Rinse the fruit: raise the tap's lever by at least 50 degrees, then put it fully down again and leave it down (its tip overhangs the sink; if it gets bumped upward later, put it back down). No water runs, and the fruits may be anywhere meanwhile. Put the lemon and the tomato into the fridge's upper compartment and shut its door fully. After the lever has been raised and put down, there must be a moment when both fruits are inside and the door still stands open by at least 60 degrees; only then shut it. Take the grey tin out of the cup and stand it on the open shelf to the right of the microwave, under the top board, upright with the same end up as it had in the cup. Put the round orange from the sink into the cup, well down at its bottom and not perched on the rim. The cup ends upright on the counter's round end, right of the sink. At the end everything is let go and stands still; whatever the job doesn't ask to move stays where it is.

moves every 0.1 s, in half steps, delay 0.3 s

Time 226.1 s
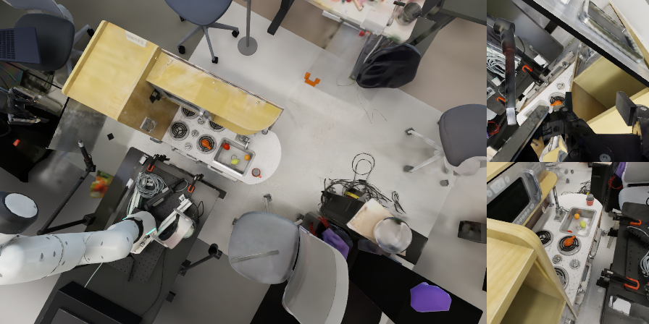C586 R305690311528596493474515595053e349611215

R584502477506490508491
R585506473506488508491
R593508469506488508494
R577508471505490506500
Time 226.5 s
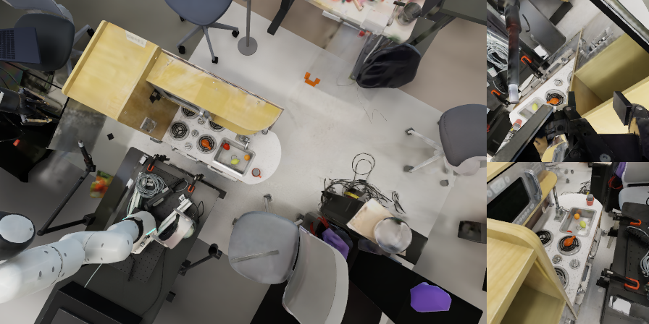C586 R317688309524597495468513594046e352607206

R580510469505490506492
R581512468505488506492
R589516466506488508494
R576514470505490506500
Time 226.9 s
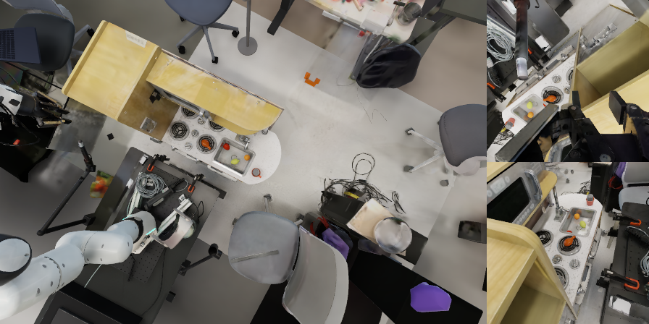C586 R329688306520598497462511592038e354605196

R576516468507490506489
R579520467507488506489
R587524465507488506492
R572522469505490504500
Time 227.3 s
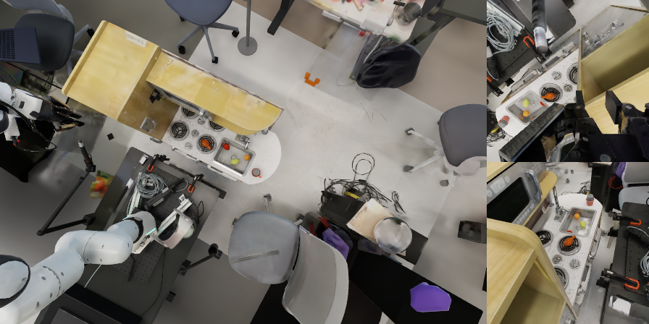C586 R340689303516599499457508590028e355604188

R573526472505490504489
R573532473505488504489
R583536472505488504493
R569532477503492503500
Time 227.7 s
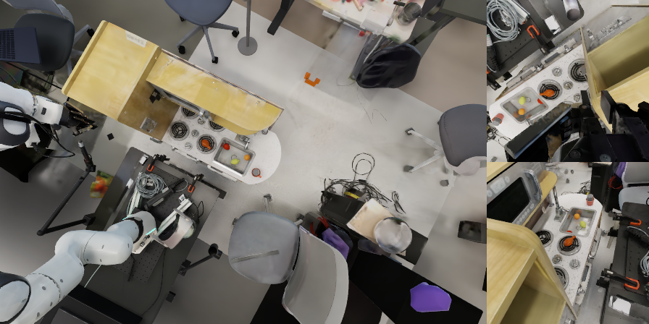C586 R352691300513599501452506587017e356604181

R569536477504492501500
R571540479506490502500
R580546478506488502500
R566538480504490501500
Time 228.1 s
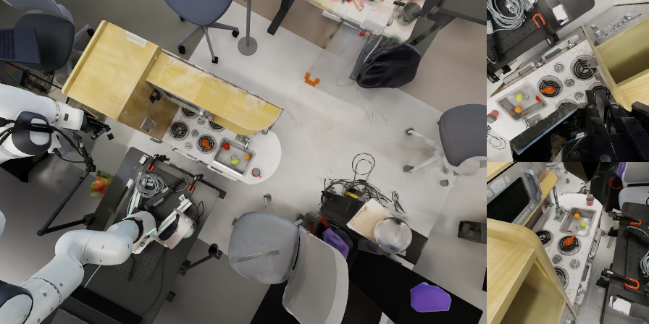C586 R363695297511599502447504585010e357604177

R568540481504490499500
R570544483504490499500
R578550483504488499500
R565542486503490497500
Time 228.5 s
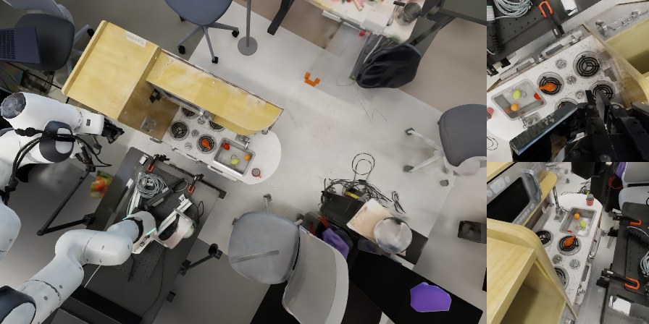C586 R374700294508600504443501582010e359604175

R569546487503490497500
R570552489504490495500
R581560488504490495500
R569554491502492494500
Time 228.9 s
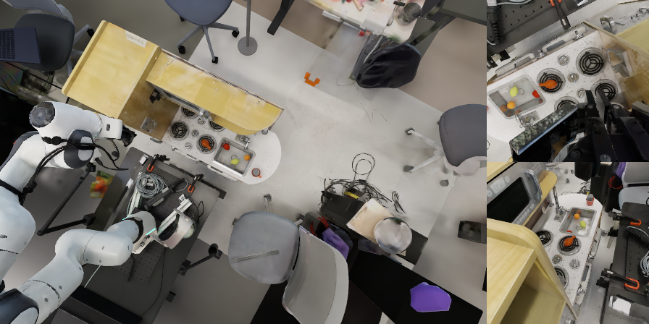C586 R383706293506600506439499579010e360604175

R573556492500490494500
R574560495500488492500
R583566495500488492500
R570558496498490491500
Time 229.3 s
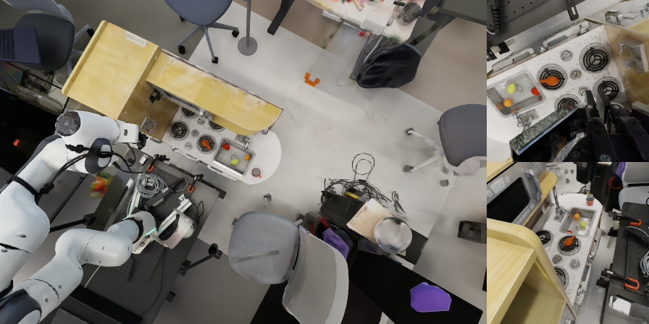C586 R393712291504600509437496577010e362604177

R570562496498490491500
R572564496498488491500
R580570497500488492500
R568562495498490491500
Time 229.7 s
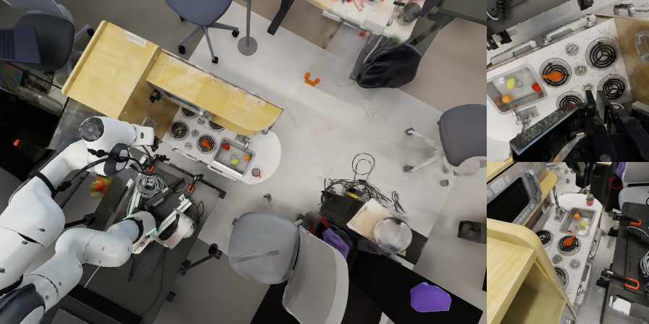C586 R402719290504599510434496575010e364604182

R568564495498490491500
R568566497500490492500
R574572497500488492500
R561562497500490494500
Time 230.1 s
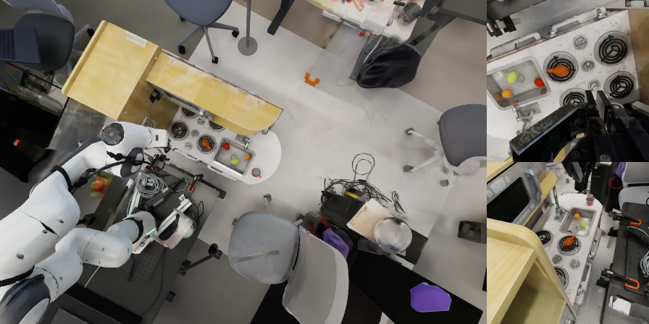C586 R412727289505599511431496572010e367604188

R561566497500492494500
R563566500502492494500
R570572502502490494500
R560560503499492496500
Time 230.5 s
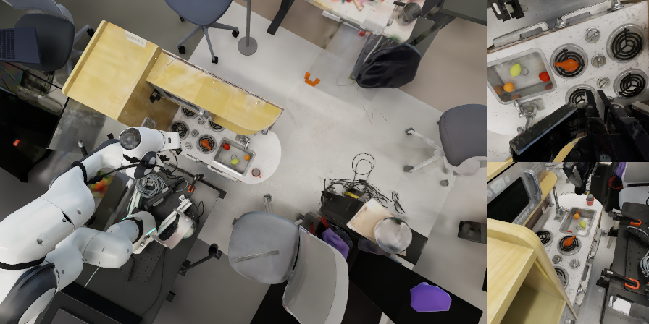C586 R421735288508599512428497569010e370605196

R563564504500492494500
R567566507502492494500
R574574505502492492500
R562564504502492494500
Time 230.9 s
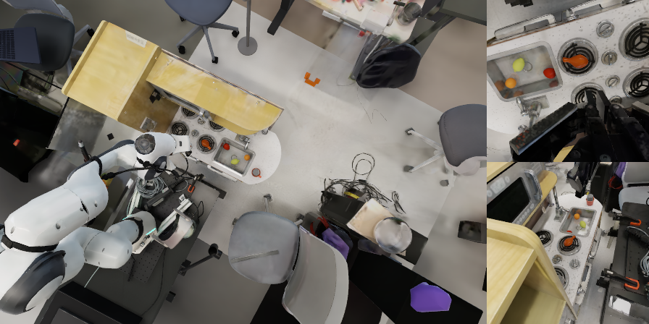C586 R430743287509599513425498567010e374607204

R561568506500492494500
R560570509502492492500
R566576509502492492500
R553566510502492494500
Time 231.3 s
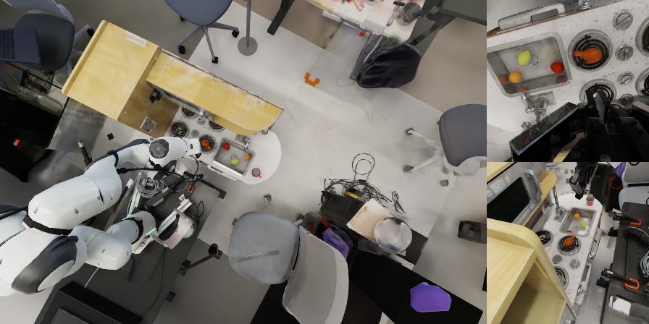C586 R440751286511598515424499565010e378611212

R556570508502492494500
R557572511504492493500
R564578510507492492500
R550568508506494493500
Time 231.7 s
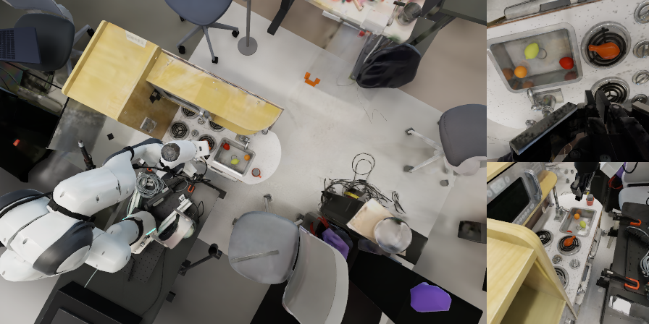C586 R449759285515598516422501562010e385615219

R552572509506494493500
R555572512506494493500
R561576514507492492500
R548566514506494493500
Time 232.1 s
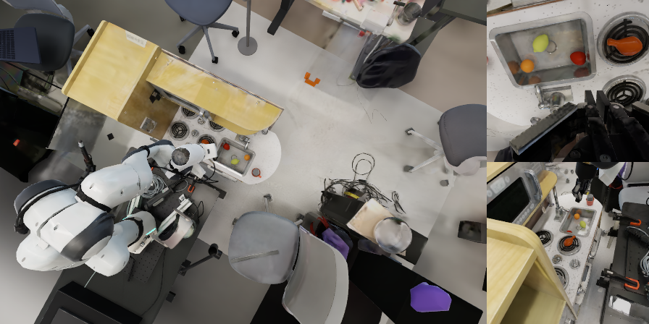C586 R458767283518597518421504561010e393621223

R550570515506492493500
R552574515509492492500
R558578515509490490500
R546568514508492494500
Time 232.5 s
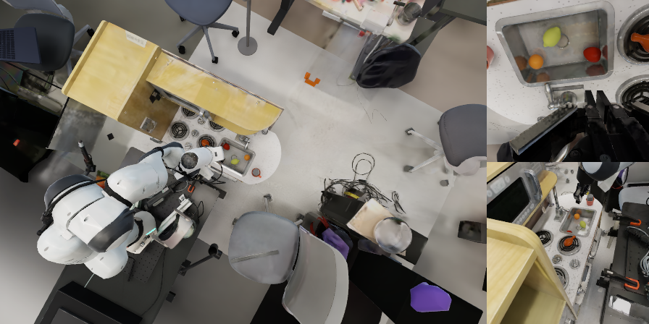C586 R467776282522595520420506560010e403629225

R548572514509492492500
R551572519509492490500
R556578521512492489500
R544568521511492493500
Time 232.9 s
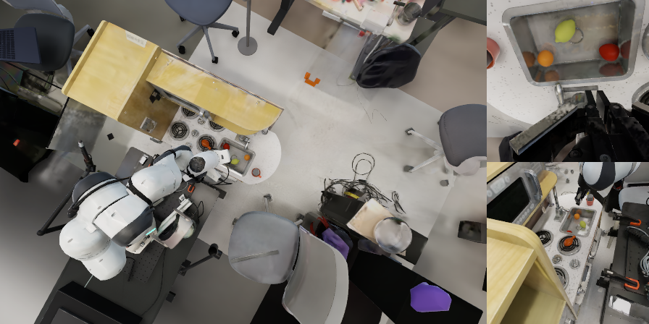C586 R476784281526594523419509558010e412637226

R544572519511492493500
R548574521511492491500
R554580522512492489500
R537566523511494493500
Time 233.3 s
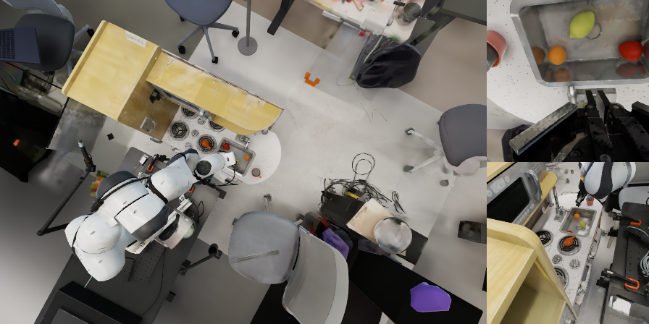C586 R485793280531592525419512557010e419647226

R532574526510494495500
R528576531510494495500
R520562531509494497500
R516564532509496498500
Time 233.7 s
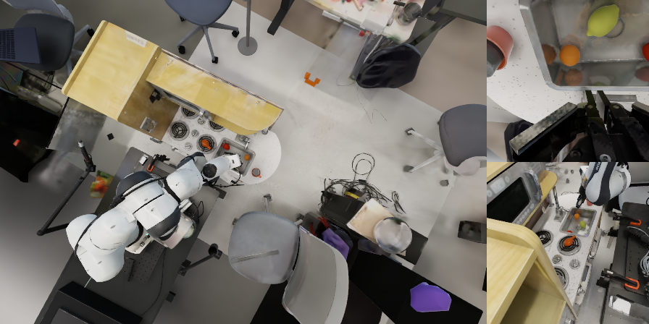C586 R492801279535590527419515556010e425658226

R511562533509496498500
R509558532508496500500
R505550531508496500500
R502546528506496500500
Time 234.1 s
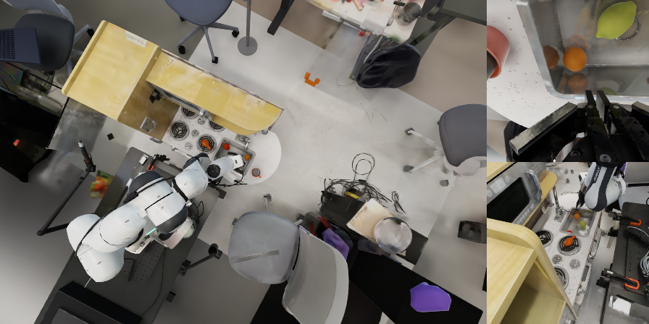C586 R496809281536589528418515556010e428666227

R499540525506498502500
R497536524506498502500
R495534524506498502500
R493534523506498502500
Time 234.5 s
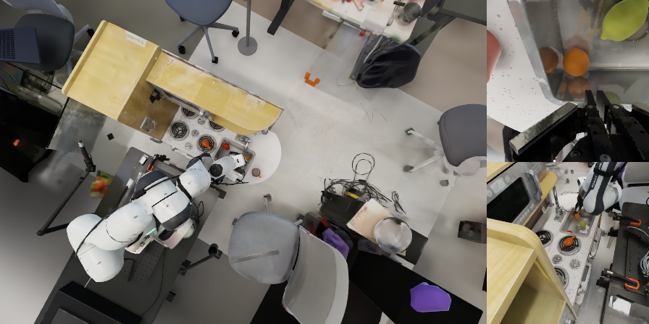C586 R498814283537588529418516555010e429673227

R491534522505498504500
R489532522505498504500
R488528519505498504500
R486522519505498504500
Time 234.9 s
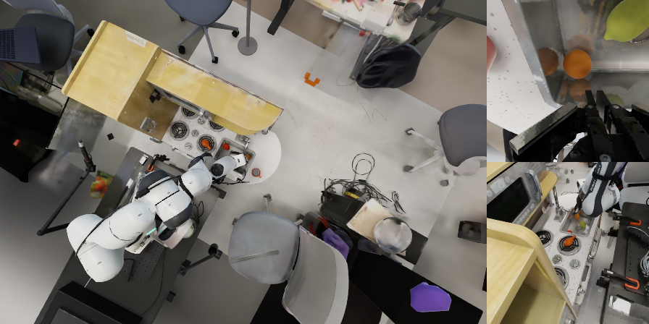C586 R500817283537588530418516555010e429676228

R485518516505498504500
R485514516505498504500
R483514516505498504500
R483514516505498504500
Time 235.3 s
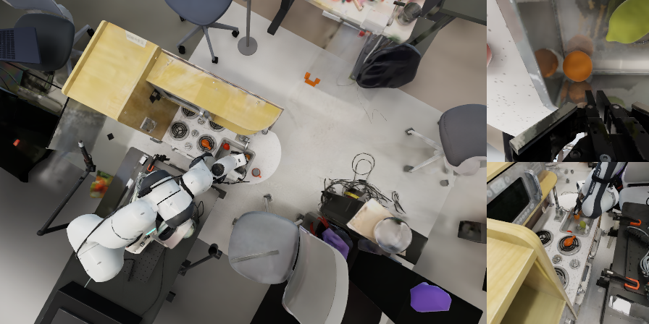C586 R500819284538588530418516555010e429678228

R486512513505500504500
R491508510
R496504505
hold
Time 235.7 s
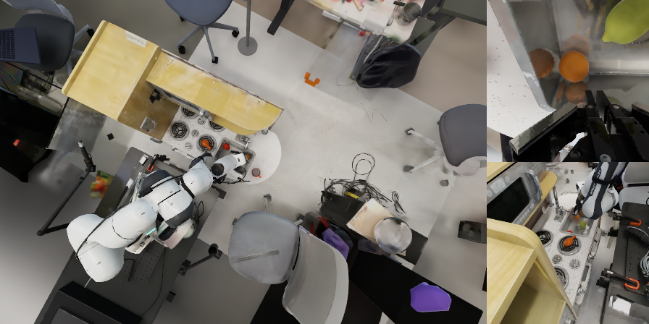C586 R499820285537588531417515554010e429679228

hold
hold
hold
hold
